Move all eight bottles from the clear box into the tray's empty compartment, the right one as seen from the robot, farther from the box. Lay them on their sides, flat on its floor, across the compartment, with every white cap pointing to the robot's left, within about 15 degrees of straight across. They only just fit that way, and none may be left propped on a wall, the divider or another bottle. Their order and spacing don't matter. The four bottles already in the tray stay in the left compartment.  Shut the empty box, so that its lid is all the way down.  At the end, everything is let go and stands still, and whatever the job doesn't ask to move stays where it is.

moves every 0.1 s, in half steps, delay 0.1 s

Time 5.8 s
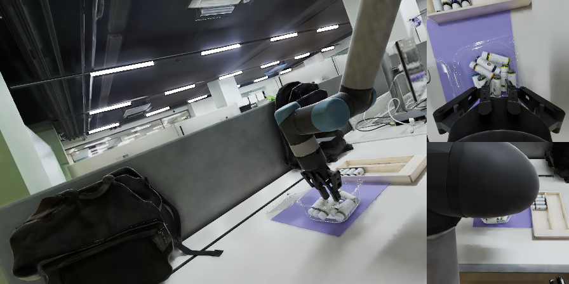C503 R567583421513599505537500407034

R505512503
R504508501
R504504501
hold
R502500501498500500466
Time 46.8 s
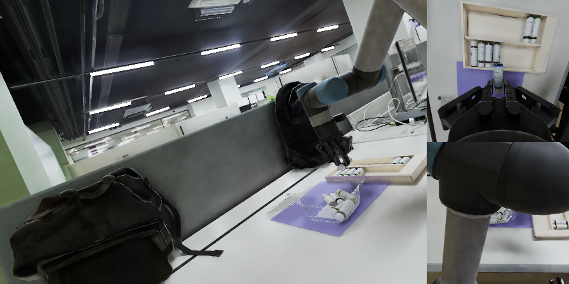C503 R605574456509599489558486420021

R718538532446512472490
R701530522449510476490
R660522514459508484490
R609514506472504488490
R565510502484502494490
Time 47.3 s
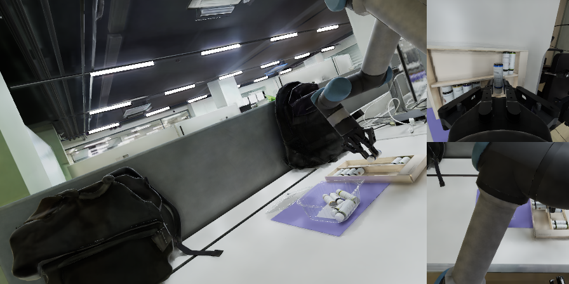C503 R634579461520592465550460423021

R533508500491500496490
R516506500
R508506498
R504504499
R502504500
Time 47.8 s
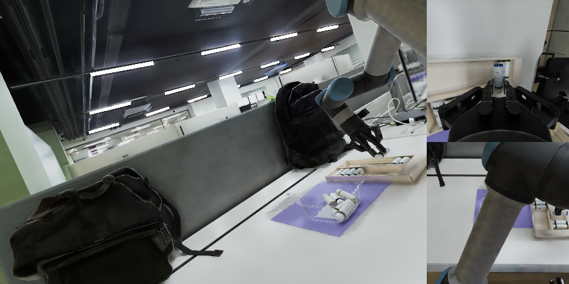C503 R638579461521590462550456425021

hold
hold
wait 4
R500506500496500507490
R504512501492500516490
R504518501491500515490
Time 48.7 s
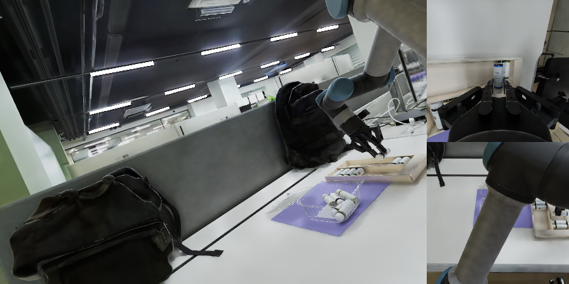C503 R638580461519590460551456426021

R504522501493500512490
R504522501496500507490
R507520502
R506520500500500500490
R504520501503500497490
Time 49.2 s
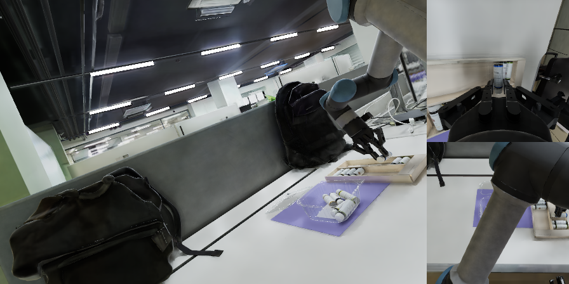C503 R639583461516589458552456427021

R504522499504500493490
R501526496506500490490
R500528494507500488490
R498528492507500488490
R499524494506500490490
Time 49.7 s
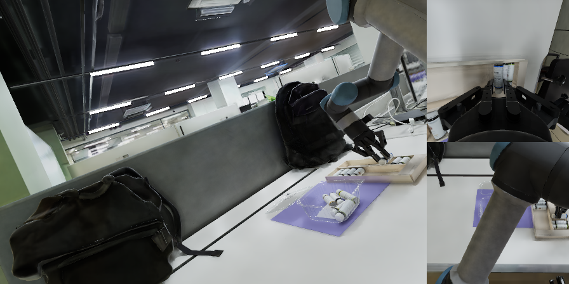C503 R640586461519590461551456426021

R497520495503500495490
R497514495501500498514
R497510497500500498507
R497506497500500498507
R497504497500500498507
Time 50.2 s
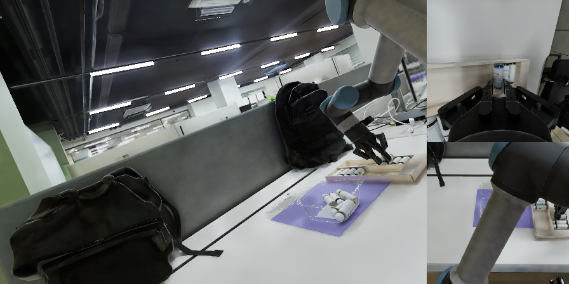C503 R640588461521590462549456425027

R496498499
R494492501
R492476508
R489462515
R487440514
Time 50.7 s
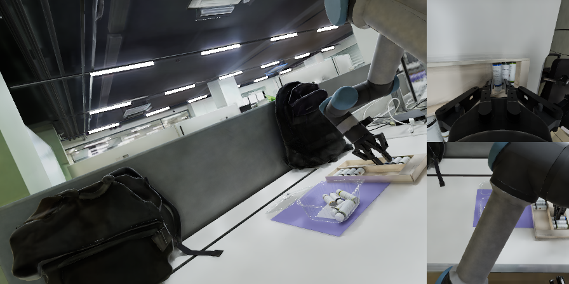C503 R639587460522590461549456425028

R486422512
R478408501
R468400494
R472418495511536485500
R478440495519574470500
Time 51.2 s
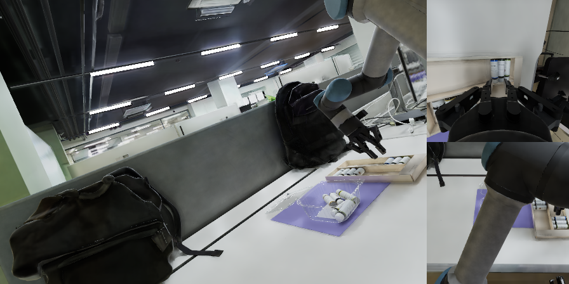C503 R636577460522589461548455425028

R487460499528608456500
R492474502534630446500
R497482503536642439500
R497484505538648437500
R499486504537650435500
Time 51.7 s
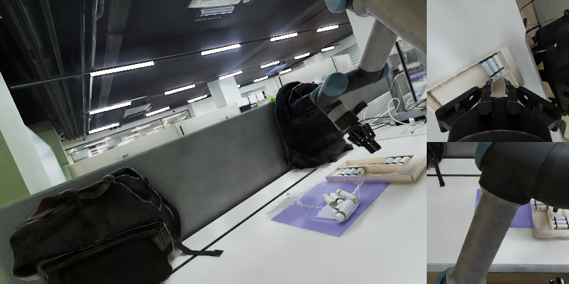C503 R634573460522589461477466409028

R499488504537650435500
R499488504537652435500
R499488504539652435500
R497482503531616451500
R492476500520578466500
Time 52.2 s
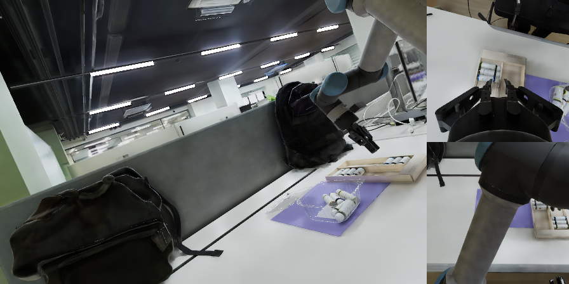C503 R634573460522589461417496445028

R492478500514544480500
R492480500508522490500
R494484501505510497500
R496486501
R498488500
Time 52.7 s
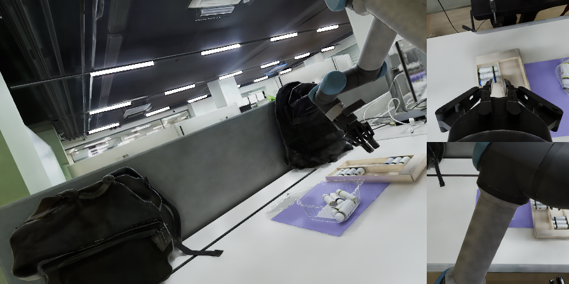C503 R633572460522590461408506462028

R499490502
R500490502
R500494502
R500496502
hold
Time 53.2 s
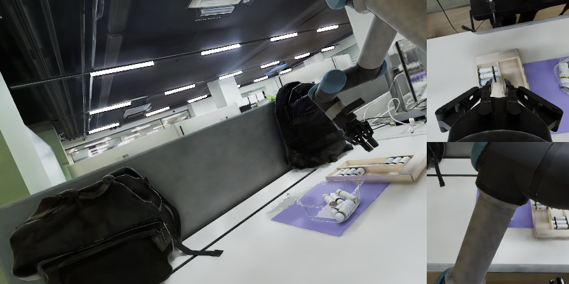C503 R633570460522590462408506462028

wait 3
R494502500500502498500
R474504494503506497500
R442504490511512493500
R403508481518518491500
R364508468528524489500
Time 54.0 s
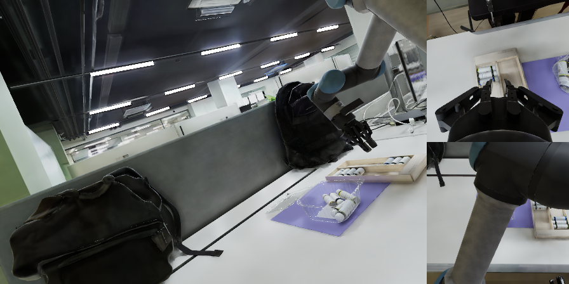C503 R629570459522591464407509465028

R332508455534530489500
R307508439541536490500
R293508424544540493500
R288506409545544497500
R291504398544544501500
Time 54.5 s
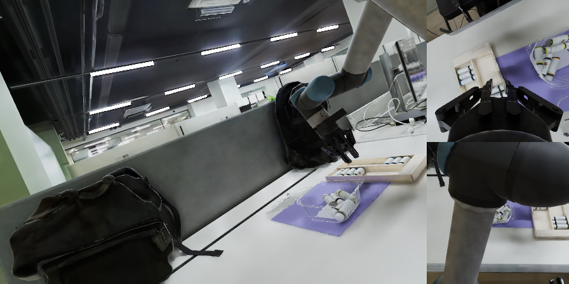C503 R599572450521596480403519487028

R301504389542544504500
R320502388537540507500
R343500393533536508500
R373500406527530508500
R407500426518522508500
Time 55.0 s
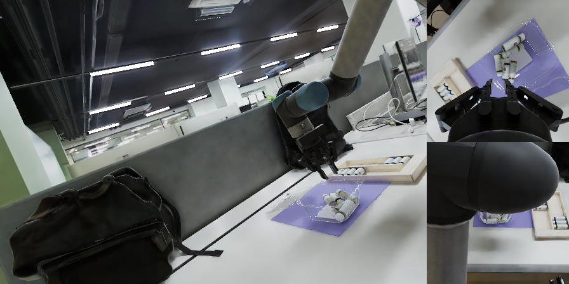C503 R574572435516599494402516510028

R440500451512514505500
R466500469507508502500
R482500484
R491500490
R495500495
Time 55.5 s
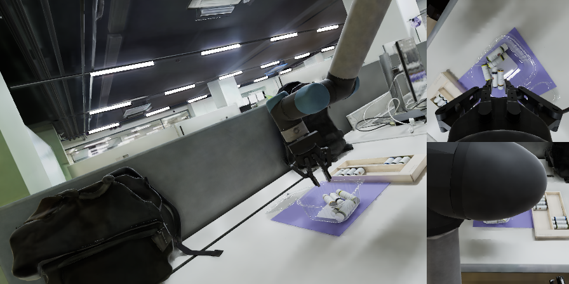C503 R568572430514599498402514516028

R497500497
hold
hold
hold
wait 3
R502512500500500500472
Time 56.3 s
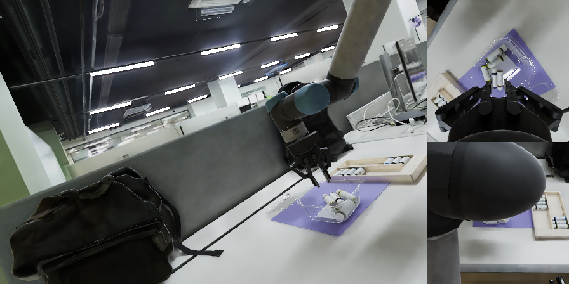C503 R568572430514599498402514516028

R504524499500500500472
R506536499500500500472
R507544496
R507550496498498500487
R510552498
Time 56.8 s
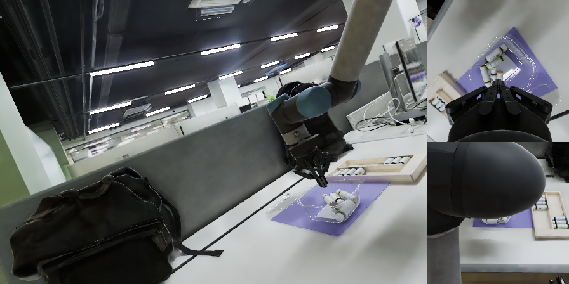C503 R568576430514599498402514516001

R510554498
R510554498
R510552498
R510550498
R508542498
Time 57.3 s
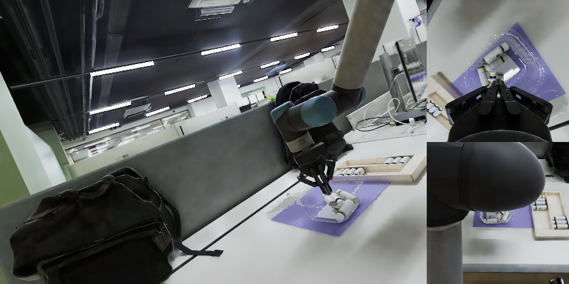C503 R569582430514599498402514515001

R506536499
R502528500
R498522500
R490518502
R482514502
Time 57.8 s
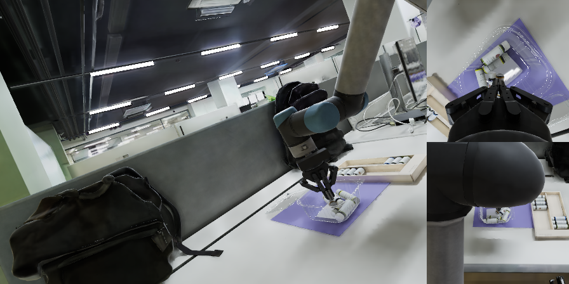C503 R569586429514599498402514515001

R482510502
R476510504
R476508504
R476508504
R476508504
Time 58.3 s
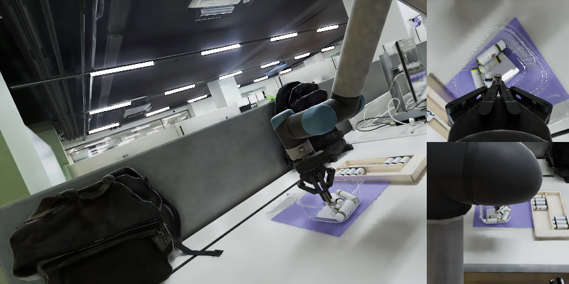C503 R566586430514599498402514515001

R476508502
R478508501
R482508500
R488496501
R494484500
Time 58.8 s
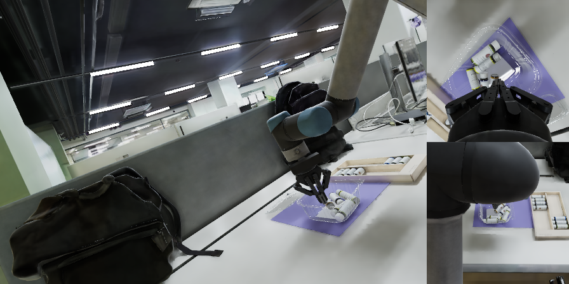C503 R563586431514599498402514515001

R500484500
R502486500500500502499
R504490501501500504499
R504494501501500506499
R506496500501500506499
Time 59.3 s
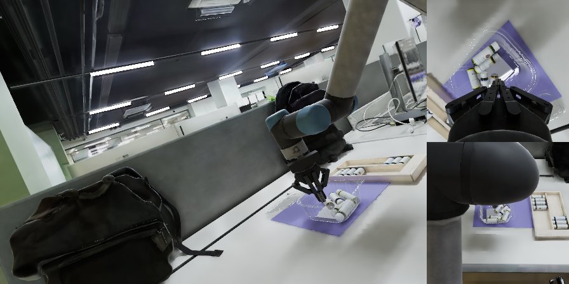C503 R563585430513599498402513515001

R508498500500500506499
R510498500500500506499
R511500501500500506499
R511500501501500506499
R509500502501502506527
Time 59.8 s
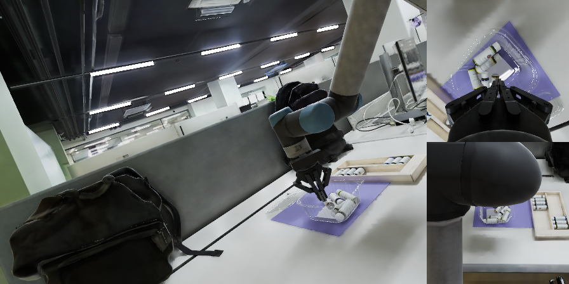C503 R564584430510599498402510515001

R507500502501502504527
R504500501500502502527
R502500501500500502526
R502500501500500500512
hold
